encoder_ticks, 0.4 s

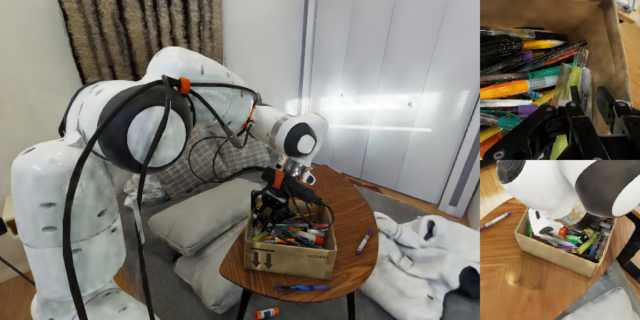R joints 5 6 -17 -114 10 90 -33, 430 -47 82, -48 24 -85, -22 90 38, 19. Camera -60 -333 586, 73 52 -45, 57 -82 -3
2104,2112,1855,753,2166,3070,1674,19

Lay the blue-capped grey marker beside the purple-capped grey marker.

2106,2107,1856,726,2166,3091,1675,20
